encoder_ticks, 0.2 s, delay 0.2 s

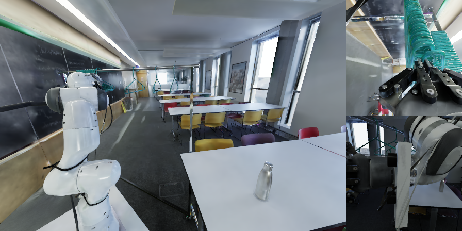R joints 52 16 26 -80 142 169 -55, 792 -240 658, 99 -11 8, -8 -6 100, 8. Camera -514 35 732, 65 -70 -28, -74 -67 -3
2635,2228,2349,1140,3663,3973,1417,8

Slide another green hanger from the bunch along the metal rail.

2621,2206,2359,1120,3630,3972,1455,0
